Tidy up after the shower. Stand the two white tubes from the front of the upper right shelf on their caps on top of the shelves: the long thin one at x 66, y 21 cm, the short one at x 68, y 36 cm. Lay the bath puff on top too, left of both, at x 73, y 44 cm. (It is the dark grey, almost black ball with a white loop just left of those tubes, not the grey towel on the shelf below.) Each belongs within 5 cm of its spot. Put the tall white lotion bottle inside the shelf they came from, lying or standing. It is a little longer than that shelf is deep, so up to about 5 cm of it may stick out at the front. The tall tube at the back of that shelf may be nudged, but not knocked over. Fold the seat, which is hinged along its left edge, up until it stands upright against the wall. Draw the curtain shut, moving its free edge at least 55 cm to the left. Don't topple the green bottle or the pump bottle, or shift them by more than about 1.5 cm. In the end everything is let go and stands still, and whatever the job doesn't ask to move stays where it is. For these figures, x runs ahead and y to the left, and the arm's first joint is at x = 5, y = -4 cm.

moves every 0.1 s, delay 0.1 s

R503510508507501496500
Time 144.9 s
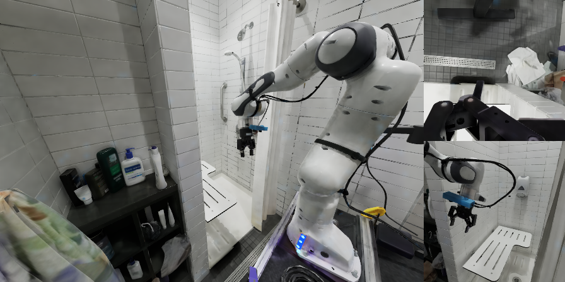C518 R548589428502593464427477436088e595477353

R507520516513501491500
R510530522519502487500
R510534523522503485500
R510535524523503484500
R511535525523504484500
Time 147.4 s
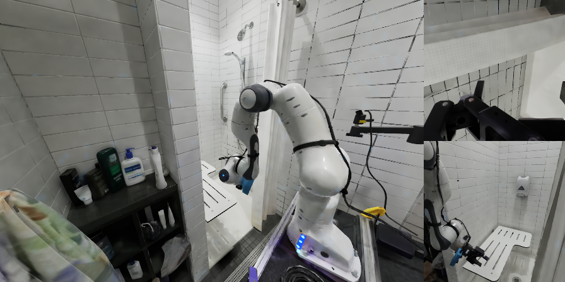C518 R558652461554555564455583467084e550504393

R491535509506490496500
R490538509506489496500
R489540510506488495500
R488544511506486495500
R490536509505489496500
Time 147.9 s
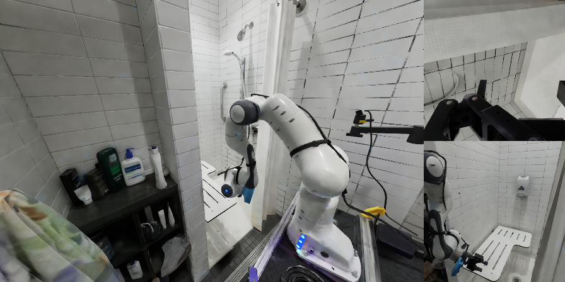C518 R555665462546549574465587465082e541517397

R490539508506488496500
R489541509506487496500
R487545510507485495500
R490537508506489496500
R490540509506488496494
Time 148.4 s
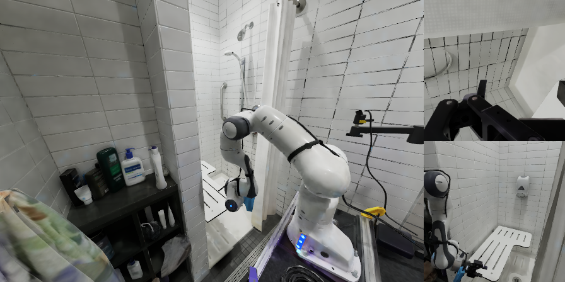C518 R552680463537543582476590464082e533533399

R489542510506487497494
R487546511506485496500
R490537510505488497500
R491539512505487498500
R491541516506486499500
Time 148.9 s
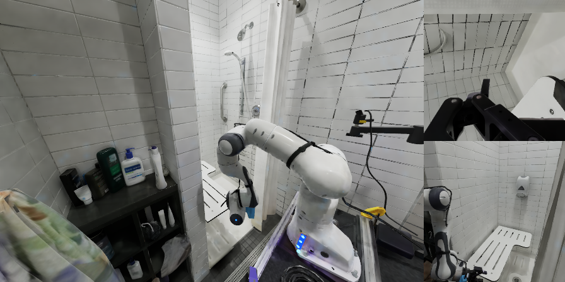C518 R549694464526537589486593465075e528550399

R491542518506484500500
R493536516505487500500
R494534515505488501500
R494529514504490501500
R493525514504490502500
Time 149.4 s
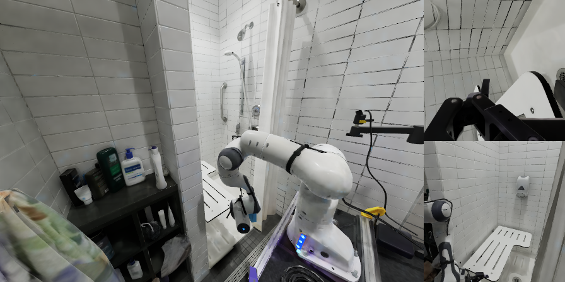C518 R547706468513533593493594467075e527565398

R494521513503491502500
R494518512503492502500
R495515510503494502500e507521503
R495512509503495502500e508518504
R496512508502495502500
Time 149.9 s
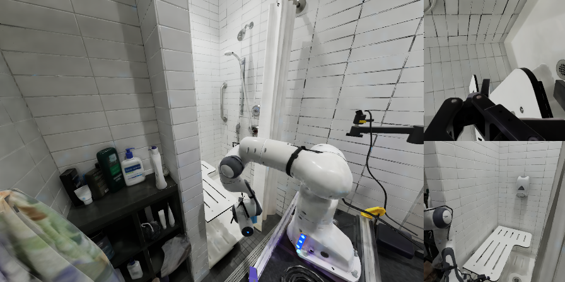C518 R546713471504531595496595469075e528574398

R499512508502496502500
R500512508501497502500
R501509507501498502500
R501506506
R501504505e509505509
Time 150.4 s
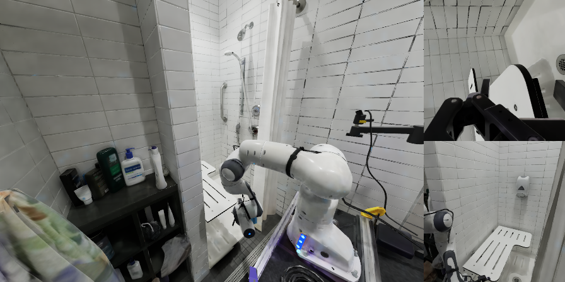C518 R545716472500530595497595470075e529578398

R501502505e508503509
R502502504
R503502503
R501502500
R499502499
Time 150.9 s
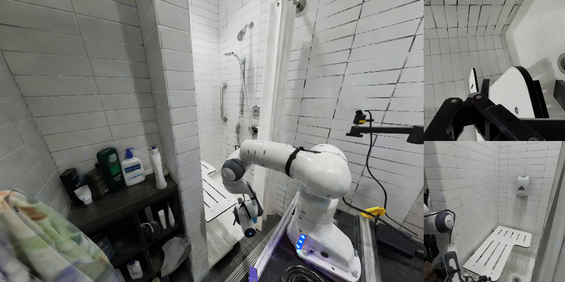C518 R545717474499529596496595471075e531579399

R498501498
R498500499
hold
hold
hold
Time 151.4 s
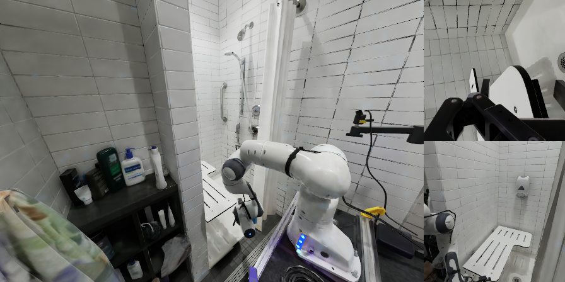C518 R545717473499529596495595471075e532579400

R500503510
R500506519
R501510528500499499492
R502513533499500499492
R503515533499500498491e521514515
R502515530e522514516
R501515525498500497500
